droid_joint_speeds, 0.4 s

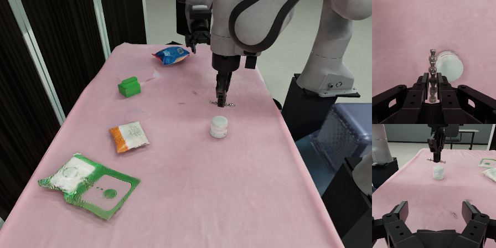R joints -3 39 -28 -109 59 72 154, 464 -281 127, -19 94 -28, 98 20 0, 74. L joints -16 4 -10 -145 1 148 120, 410 46 107, -1 0 -100, 21 98 0, 11. Camera 481 653 507, 5 -77 -64, -100 -6 0

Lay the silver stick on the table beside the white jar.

[0.00, 0.00, 0.00, 0.00, 0.00, 0.00, 0.00, 0.13, 0.12, -0.03, 0.11, -0.14, -0.02, 0.11, 0.24, 1.00]
